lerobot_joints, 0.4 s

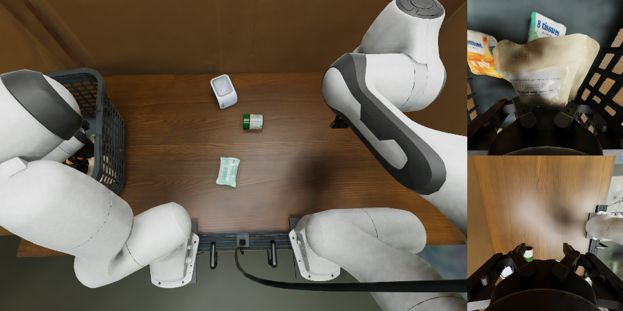R joints 0 -41 0 -153 0 113 46, 335 -260 332, 2 0 -100, -100 2 -2, 85. L joints 25 16 17 -143 -5 148 -19, 306 555 51, -16 -9 -98, 34 -94 3, 71. Camera 7 38 907, 33 -1 -94, -4 -100 0
{"right_j1.pos": -0.3, "right_j2.pos": -41.4, "right_j3.pos": 0.1, "right_j4.pos": -153.1, "right_j5.pos": 0.0, "right_j6.pos": 113.3, "right_j7.pos": 45.7, "right_grip.pos": 100, "left_j1.pos": 24.8, "left_j2.pos": 15.9, "left_j3.pos": 17.1, "left_j4.pos": -142.6, "left_j5.pos": -4.7, "left_j6.pos": 147.8, "left_j7.pos": -18.7, "left_grip.pos": 84}

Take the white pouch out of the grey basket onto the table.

{"right_j1.pos": -0.3, "right_j2.pos": -41.4, "right_j3.pos": 0.1, "right_j4.pos": -153.1, "right_j5.pos": 0.0, "right_j6.pos": 113.3, "right_j7.pos": 45.7, "right_grip.pos": 100, "left_j1.pos": 23.0, "left_j2.pos": 5.3, "left_j3.pos": 19.0, "left_j4.pos": -140.5, "left_j5.pos": 0.7, "left_j6.pos": 135.4, "left_j7.pos": -22.9, "left_grip.pos": 84}
